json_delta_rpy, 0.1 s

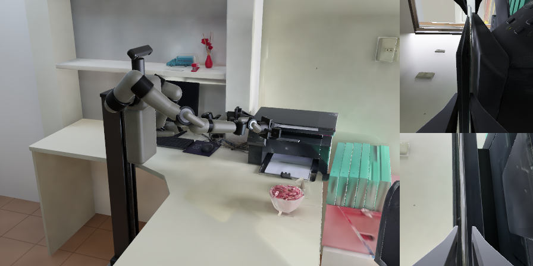R 604 286 243, 62 77 -12, -7 -10 -99, 14. L 453 362 249, 100 6 3, 3 0 -100, 11. Camera 899 -1577 884, -34 88 -34, 93 36 0

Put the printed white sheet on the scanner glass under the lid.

{"right": {"position": {"x": -0.2, "y": -0.3, "z": -0.5}, "grip": 0.45}, "left": {"position": {"x": 0.0, "y": 0.0, "z": -1.1}, "grip": 0.29}}
